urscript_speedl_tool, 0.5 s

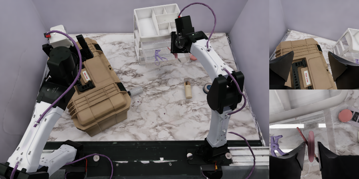R 213 782 669, -2 76 65, 100 0 2, 29. L -232 568 504, -17 8 98, 97 -18 19, 87. Camera 952, 0 87 49, 100 0 0

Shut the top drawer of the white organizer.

speedl(in_tool([0.053, 0.001, -0.078, 0.00, 0.00, 0.00]), a=5) # right
rq_move(169) # right
speedl(in_tool([0.000, 0.000, 0.000, 0.00, 0.00, 0.00]), a=5) # left
rq_move(0) # left
